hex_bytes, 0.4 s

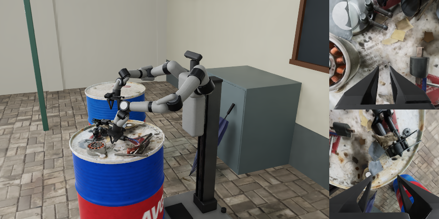R -343 688 1903, -11 97 -23, -89 0 45, 62. L -310 795 1611, -28 94 20, 57 -1 82, 25. Base. Camera 824, 0 34 94, 100 0 0

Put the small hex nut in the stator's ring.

8008008008008008005067D280486B800800800B84800800800
